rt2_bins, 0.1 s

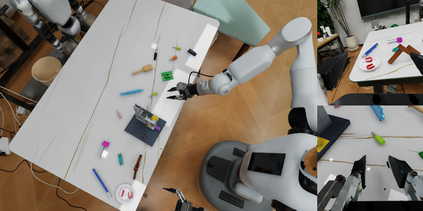R 570 -194 48, 75 27 -60, 32 -95 -3, 41. L 399 313 139, 100 9 -3, 8 -97 -24, 102. Camera 450 205 1100, 13 -28 -95, -91 -41 0

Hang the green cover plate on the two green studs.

0 129 104 130 129 125 137 130 128 128 128 128 128 128 0
